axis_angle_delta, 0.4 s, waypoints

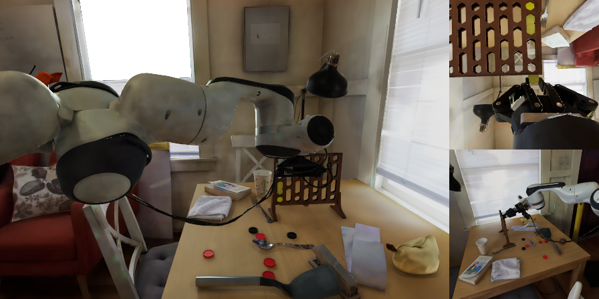R 921 -87 265, 65 67 -34, -71 70 2, 31. Camera 187 -515 458, 70 68 -22, 69 -72 -3

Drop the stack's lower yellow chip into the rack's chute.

position: 0.0 -0.4 -0.2; rotation: 0.65 -0.76 -0.02 9.3; gripper: 2.0
